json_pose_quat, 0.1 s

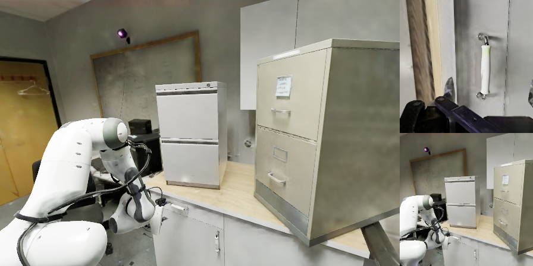R 564 184 -38, 93 -4 -36, -36 1 -93, 88. Camera -86 -496 639, 81 54 -24, 54 -84 -5
{"arm": {"position": [0.564, 0.184, -0.038], "rotation": [0.391, -0.573, 0.593, -0.408], "gripper": 0.088}}

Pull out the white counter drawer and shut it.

{"done": true}
